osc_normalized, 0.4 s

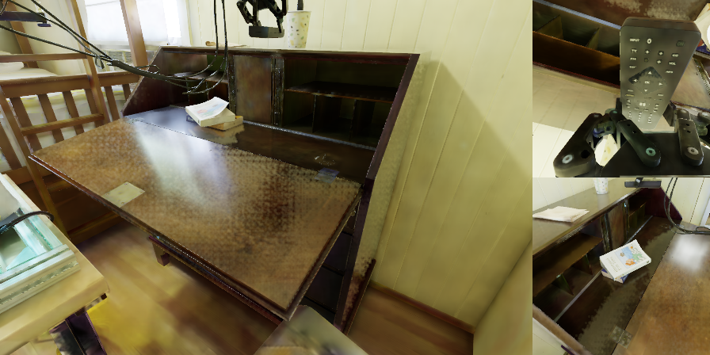R 707 -208 304, 51 -2 -86, -24 96 -16, 58. Camera -9 -693 285, 72 50 -47, 57 -82 1

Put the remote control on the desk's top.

[0.137, 0.254, 0.029, 0.004, -0.001, -0.087, 0.60]
